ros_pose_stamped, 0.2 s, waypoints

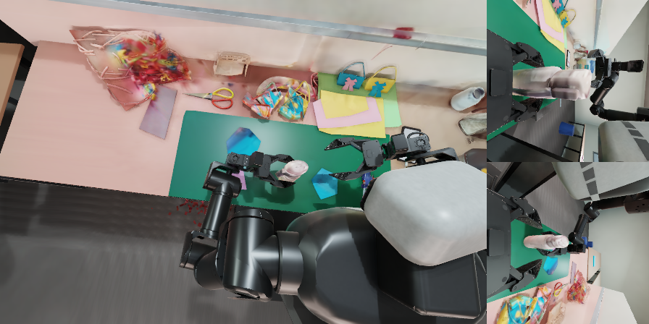R 261 -26 226, -15 89 -43, 99 17 0, 82. L 233 51 110, -9 -97 -22, -100 9 0, 68. Camera 87 246 975, 20 1 -98, 7 -100 0
right_pose: {position: {x: 0.2613, y: -0.0257, z: 0.2259}, orientation: {x: -0.545, y: -0.646, z: -0.343, w: 0.409}}
right_gripper: {position: 0.0816}
left_pose: {position: {x: 0.2334, y: 0.0514, z: 0.1096}, orientation: {x: 0.526, y: -0.575, z: 0.422, w: 0.463}}
left_gripper: {position: 0.0683}

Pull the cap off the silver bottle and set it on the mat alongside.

right_pose: {position: {x: 0.2558, y: -0.0078, z: 0.2247}, orientation: {x: -0.523, y: -0.662, z: -0.335, w: 0.419}}
right_gripper: {position: 0.0818}
left_pose: {position: {x: 0.2339, y: 0.0506, z: 0.1096}, orientation: {x: 0.526, y: -0.574, z: 0.424, w: 0.463}}
left_gripper: {position: 0.0268}
